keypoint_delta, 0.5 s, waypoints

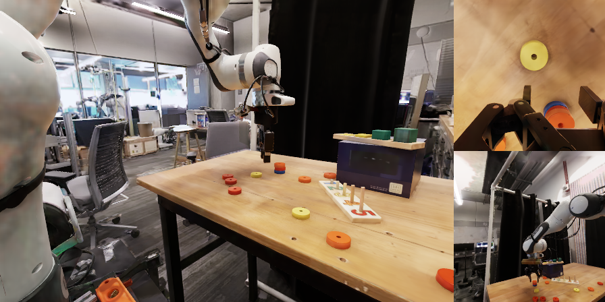R 122 176 723, -2 100 -1, 0 1 100, 51. Camera 231, -1 20 98, 100 3 0

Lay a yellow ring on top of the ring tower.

R465518475505502498505500507
